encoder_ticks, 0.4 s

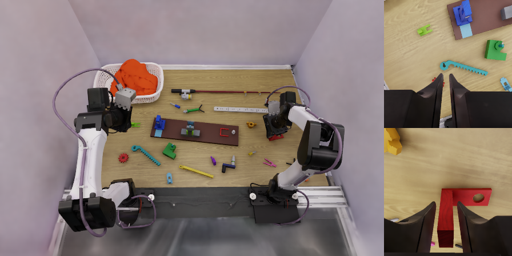R joints -9 93 54 -36 -6 -22, 288 -347 31, 26 6 -96, 23 -97 0, 32. L joints 6 60 64 -57 18 23, 250 293 211, 59 -25 -77, -40 -92 0, 10. Camera -183 49 938, 49 -1 -87, -1 -100 1
1941,3106,2661,1635,1985,1795,32,2114,2733,2771,1403,2256,2309,10

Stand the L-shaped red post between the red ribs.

1941,3106,2661,1636,1986,1795,0,2114,2733,2771,1403,2256,2309,10
